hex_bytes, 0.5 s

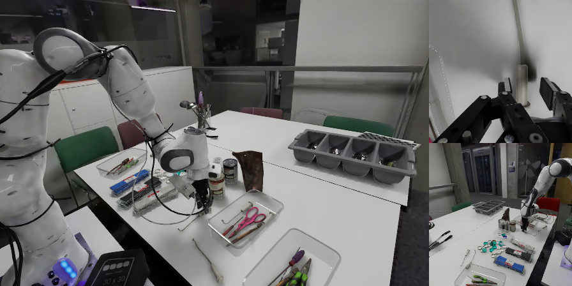R -90 598 671, 0 100 -1, -63 0 78, 40. Camera 627, -3 41 91, 100 7 0

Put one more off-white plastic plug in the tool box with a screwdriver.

8047FB7FC8008008008AD
